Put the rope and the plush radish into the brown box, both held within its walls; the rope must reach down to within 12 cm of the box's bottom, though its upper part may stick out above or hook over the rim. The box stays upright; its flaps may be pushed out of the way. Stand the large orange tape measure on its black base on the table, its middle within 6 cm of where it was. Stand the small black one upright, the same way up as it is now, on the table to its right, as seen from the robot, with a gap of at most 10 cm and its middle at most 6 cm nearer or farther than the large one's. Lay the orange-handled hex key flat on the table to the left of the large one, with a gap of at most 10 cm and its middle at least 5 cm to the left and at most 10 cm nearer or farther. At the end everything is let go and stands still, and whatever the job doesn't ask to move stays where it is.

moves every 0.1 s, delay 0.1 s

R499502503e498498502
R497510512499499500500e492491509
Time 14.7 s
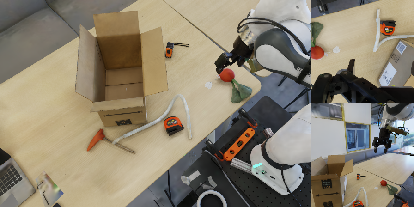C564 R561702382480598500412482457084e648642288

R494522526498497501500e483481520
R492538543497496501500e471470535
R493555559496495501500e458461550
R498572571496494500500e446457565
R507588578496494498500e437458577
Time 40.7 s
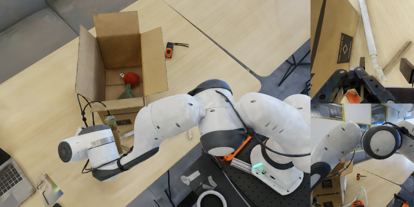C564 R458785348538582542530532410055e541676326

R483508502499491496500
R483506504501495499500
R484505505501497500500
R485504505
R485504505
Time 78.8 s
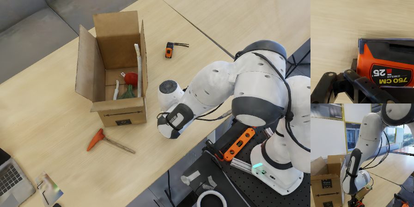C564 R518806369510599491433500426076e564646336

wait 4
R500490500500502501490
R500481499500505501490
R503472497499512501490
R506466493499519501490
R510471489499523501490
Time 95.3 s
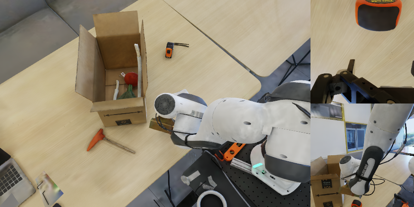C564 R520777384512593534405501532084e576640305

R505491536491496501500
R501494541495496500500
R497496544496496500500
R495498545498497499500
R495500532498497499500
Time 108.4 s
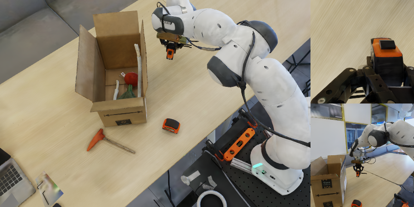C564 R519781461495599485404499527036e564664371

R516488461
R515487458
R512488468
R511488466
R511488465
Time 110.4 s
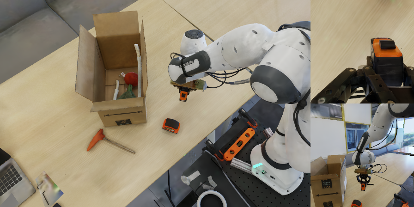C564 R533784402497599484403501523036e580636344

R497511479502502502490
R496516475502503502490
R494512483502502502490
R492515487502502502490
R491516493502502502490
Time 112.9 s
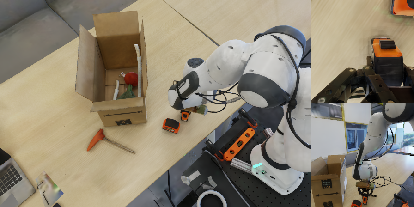C564 R533803389496599486403500525036e571642345

R498499498
R501499497
R502499497
R502499497
R502499497
R502499498
R502499497
R502499497
R502499497
R502499498
R502499498
R502499498
R502499498
R502499498
R502499498
R501499498
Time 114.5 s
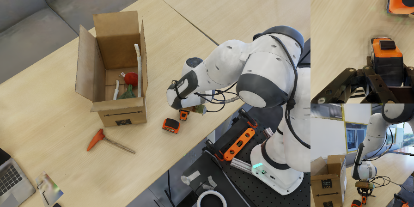C564 R533803389496599486403499525036e570642345

hold
hold
hold
hold
hold
R499499501500501500540
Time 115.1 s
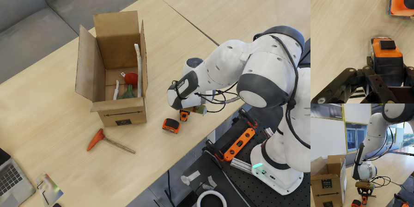C564 R533803388496599485403500525036e571642345

R499499501500501500540
R499498501500501500540
R499498502500501500540
R499490503500501500531
R500482504500501500522
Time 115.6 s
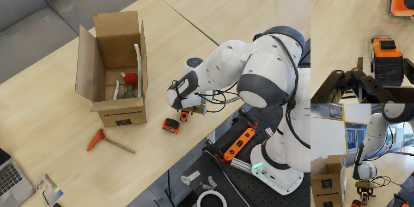C564 R533802388496599485403500525071e572641345

R500471505500500500513
R501462505
R500454502503493501500
R499449498505487503500
R492452488507481503500
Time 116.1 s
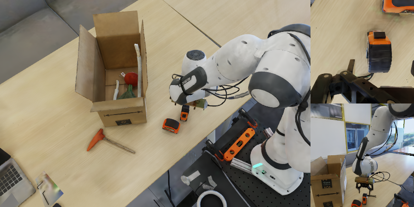C564 R532790391496599487402499520084e580636342

R487458479507478502500
R480469470508476501500
R475479466509476500500
R481488475508482500500
R478496476508483500500
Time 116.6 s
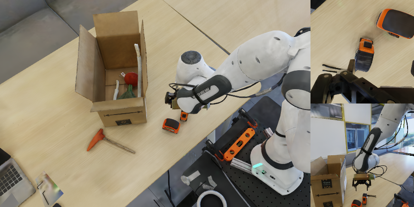C564 R525778381498600495400498492084e592630337

R474501477509483500500
R473502481509484501500
R468506478511484501500
R464510477512483502500
R463513478512484501500
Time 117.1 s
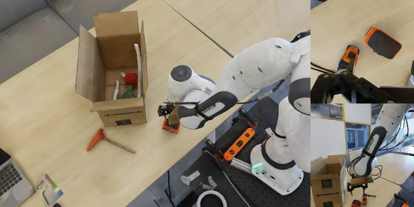C564 R517778371499600503404500472084e591630334

R460518478512484501500
R456521479512484502500
R455522480512484502500
R453524480512484502500
R451525480513483502500
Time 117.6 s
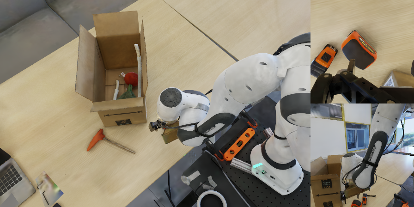C564 R506782360497599513411504454084e583633328

R452524482512484502500
R450525484512484502500
R448525485512483502500
R448524487512484503500
R445523489511482503500
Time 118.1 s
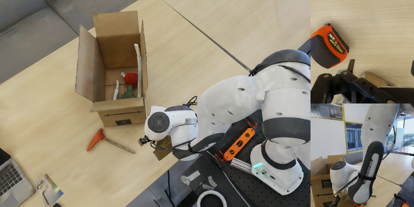C564 R492787352493597524421509439084e572639320

R443522490511481502500e461534478
R444520492510481502500
R441517496508480502500
R440514497506479502500
R441512498505479501500
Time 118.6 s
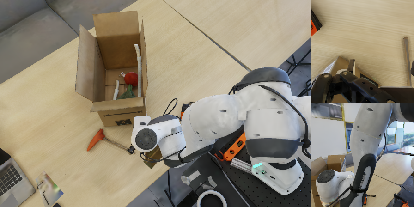C564 R476790349486594532435515426084e563646315

R440509502503479501500
R442508504502480500500
R446507505501481500500
R454507504501484500500
R461508500501488499500
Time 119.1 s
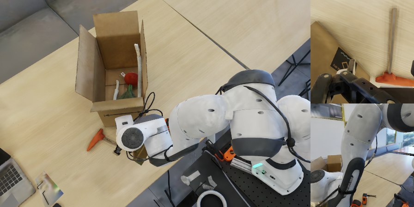C564 R459788351479593531450517415084e557652317

R467510496501490499500
R471511494501492499500
R475511494500494499500
R479511495500495498500
R481511496500495498500
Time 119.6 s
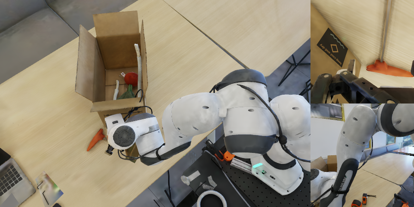C564 R451787350477593530455517412084e554654320

R482511497500495498500
R482511496500495499500
R483512496499496499500
R487512496499496499500
R490513497499497498500
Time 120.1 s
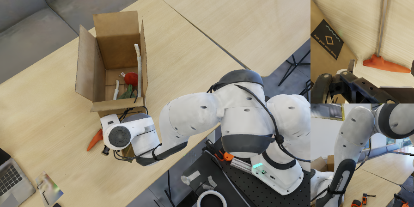C564 R447787350476592530457517411084e553656320

R492513498499497498500
R493512497499497498500
R493512497499497499500
R494511498
R495508499
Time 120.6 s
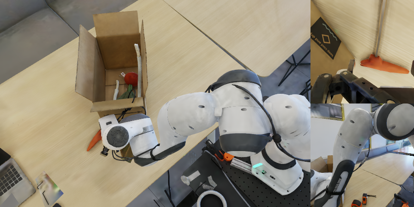C564 R446789349476593529459518410084e552657321

R496504499
R498501499
hold
R500498499
R501498500
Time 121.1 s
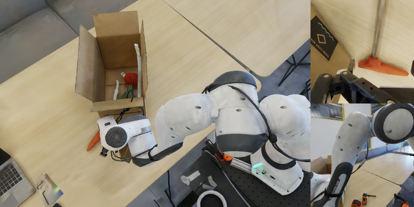C564 R445790349476593528460517410084e551659322

R501498500
R501498500
R501498500
R501498500
R501498500
R501498500
R501498500
R502498500
R502499500
R502499500
R502499500
R503500500
R503500500
R502509504500500499462
R500517507500499499462
R496525510500499500465
R492530510500499500475
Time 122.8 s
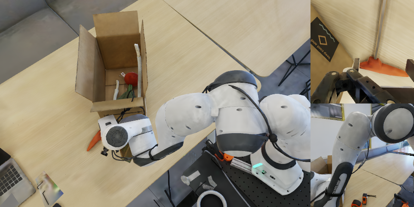C564 R446791350476593528460517410066e550659322

R491529508500499500484
R488527506500499500494
R485523504
R484521503
R485518502
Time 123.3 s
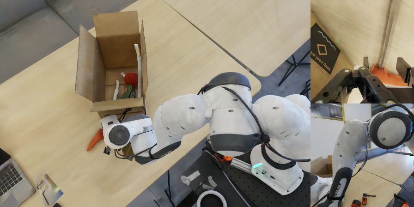C564 R446799353477593528460517410046e548664323

R485518502
R486518502
R486518502
R486518501
R486515500
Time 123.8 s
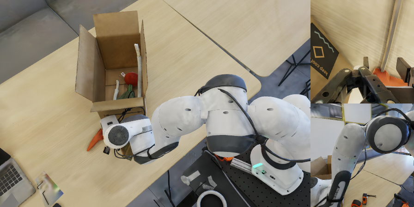C564 R445802354477593528460517410046e546666324

R487513500
R488511499
R489509499
R490509498
R490509498
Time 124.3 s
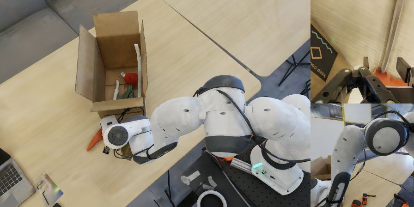C564 R444803354477593528460517410046e545668324

R491508499
R493507500
R496504501
hold
hold
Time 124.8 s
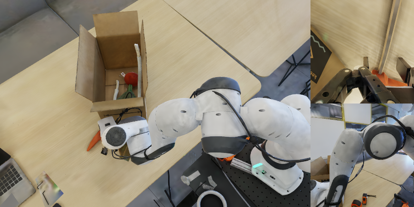C564 R442806354476593528461517409046e543671324

R502497499
R502498499
R503498499
R503498500
R503498500
R503498500
R503498500
R503498500
R503498500
R503498500
R503498500
R503498500
R503499500
R503499500
R502500500
